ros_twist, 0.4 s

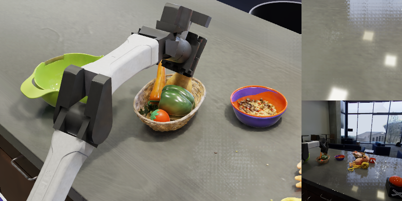R 622 183 92, 79 30 -53, 28 -95 -12, 31. Camera -253 -621 791, 57 61 -55, 73 -69 0

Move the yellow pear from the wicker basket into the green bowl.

twist: {linear: {x: -0.135, y: 0.083, z: 0.203}, angular: {x: -0.07, y: -0.19, z: 0.28}}
gripper: {position: 0.000}
